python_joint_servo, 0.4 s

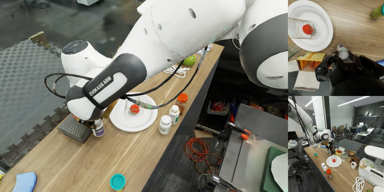R joints 26 47 -14 -93 15 140 -6, 669 166 91, 2 1 -100, -18 98 1, 40. Camera 295 430 723, 34 -56 -75, -86 -52 0
arm.servo_j([0.452, 0.826, -0.242, -1.627, 0.269, 2.439, -0.113])
arm.gripper.move(0.040)

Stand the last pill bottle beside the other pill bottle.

arm.servo_j([0.480, 0.705, -0.274, -1.678, 0.235, 2.348, -0.092])
arm.gripper.move(0.000)
